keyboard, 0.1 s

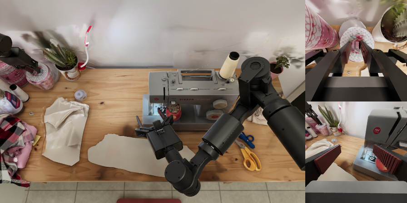R -19 826 379, -34 46 82, 92 0 38, 84. L -577 904 650, -1 96 29, 100 0 5, 27. Camera 1050, 0 88 47, 100 0 0

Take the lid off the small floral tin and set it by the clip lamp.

R> z2 L> r1 w1 x27
